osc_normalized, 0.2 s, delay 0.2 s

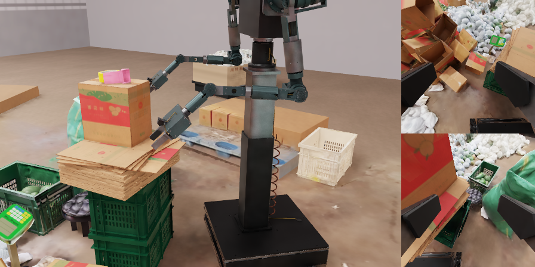R 600 -422 945, 74 -1 -67, 0 -100 2, 80. L 598 403 954, 75 -1 -67, 1 -100 3, 80. Base. Camera 659 1696 1452, -17 -92 -34, -98 18 0

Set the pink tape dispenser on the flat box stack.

[0.000, 0.000, 0.000, 0.000, 0.000, 0.000, -1.00, 0.000, 0.000, 0.000, 0.000, 0.000, 0.000, -1.00, 0.054, 0.033, -0.012]
